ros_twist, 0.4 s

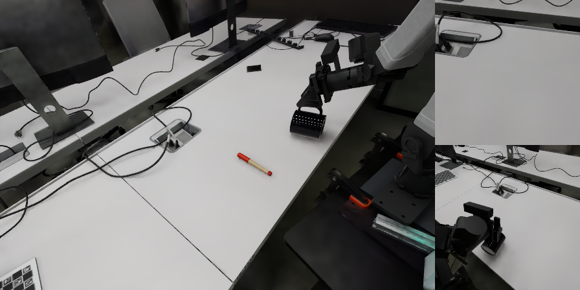R 352 -73 124, 85 38 -37, 42 -91 4, 47. Camera -26 458 527, 66 -34 -67, -57 -81 -14

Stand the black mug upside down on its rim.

twist: {linear: {x: -0.020, y: 0.003, z: -0.030}, angular: {x: 0.18, y: -0.13, z: -0.03}}
gripper: {position: 0.047}
